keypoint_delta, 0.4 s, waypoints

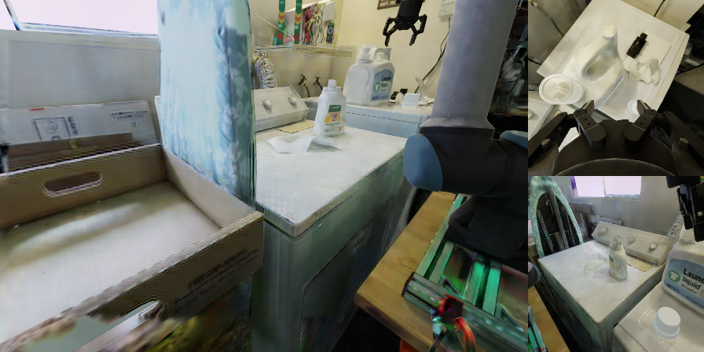R 581 -87 1071, 12 93 36, 95 0 -30, 85. Camera 254, -1 45 89, 100 1 0

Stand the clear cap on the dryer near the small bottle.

R398420559517496519513497484
